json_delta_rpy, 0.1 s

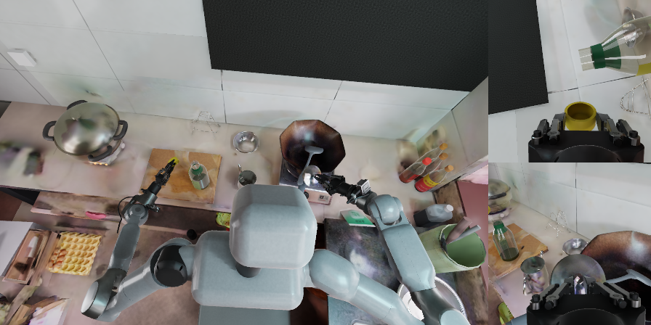R 388 -281 352, 61 57 -55, 68 -74 -1, 16. L 474 369 252, 89 -45 5, 13 16 -98, 47. Camera -96 8 1368, 47 2 -88, 5 -100 0

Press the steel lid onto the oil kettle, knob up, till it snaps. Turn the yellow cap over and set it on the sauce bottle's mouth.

{"right": {"position": {"x": 4.3, "y": 3.3, "z": 2.3}, "rotation": {"roll": 0.1, "pitch": -0.2, "yaw": -0.1}, "grip": 0.00}, "left": {"position": {"x": -0.1, "y": -2.3, "z": 1.2}, "rotation": {"roll": 1.0, "pitch": -0.7, "yaw": -0.4}, "grip": 0.03}}
